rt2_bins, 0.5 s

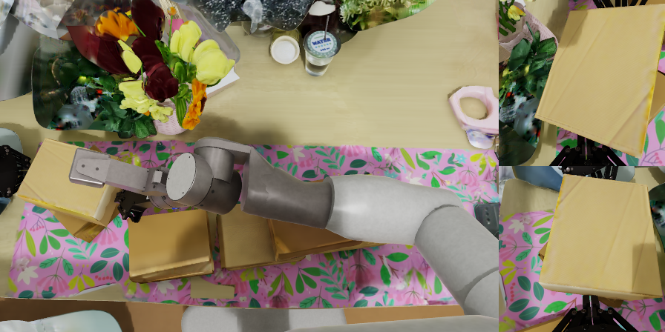R 372 241 92, 23 63 -74, 95 -31 3, 2. L 448 384 100, 20 -69 -70, -93 10 -36, 2. Camera 118 49 823, 36 -6 -93, -16 -99 0

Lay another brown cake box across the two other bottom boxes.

0 128 128 143 128 129 128 245 128 128 144 128 128 128 246
